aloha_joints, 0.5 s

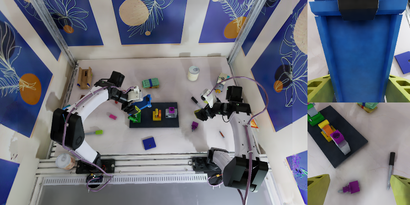R joints -12 59 50 -53 -39 -49, 250 -252 177, 48 55 -69, 74 -67 -3, 79. L joints -22 93 71 -49 42 64, 283 71 153, -3 -71 -71, -100 3 1, 60. Camera -169 -15 949, 51 1 -86, -2 -100 -2
[-0.383, 1.626, 1.244, -0.857, 0.732, 1.110, 0.64, -0.206, 1.036, 0.870, -0.924, -0.688, -0.852, 0.85]

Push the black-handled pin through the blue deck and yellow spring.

[-0.383, 1.626, 1.243, -0.857, 0.732, 1.110, 0.21, -0.205, 1.024, 0.774, -0.797, -0.661, -0.844, 0.86]
